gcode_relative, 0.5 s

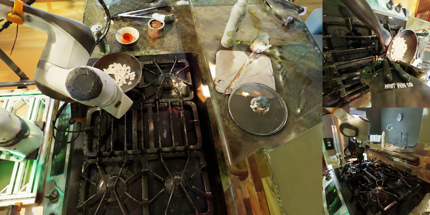R 412 88 144, -1 46 -89, 0 89 46, 4. Camera 559 -309 798, 3 46 -89, 100 -5 0

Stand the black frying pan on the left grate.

G91 G1 X-4.8 Y18.8 Z-39.0 A0.0 B-0.2 C3.3 S0.4
